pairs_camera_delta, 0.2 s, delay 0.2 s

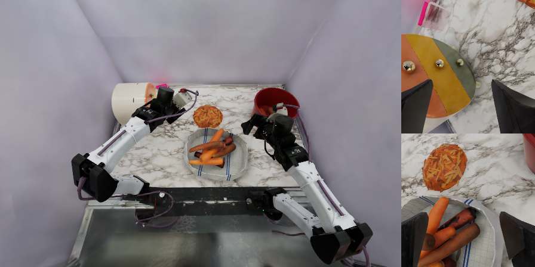R 240 -35 737, -20 -57 80, 93 14 33, 90. L -160 -124 785, 12 -39 91, 62 74 24, 73. Camera 853, 0 -49 -87

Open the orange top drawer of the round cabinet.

R: position x=+0 y=+0 z=+0 | L: position x=-45 y=-46 z=+12 rotation rx=+3.5 ry=-31.0 rz=+18.3 grip=-9
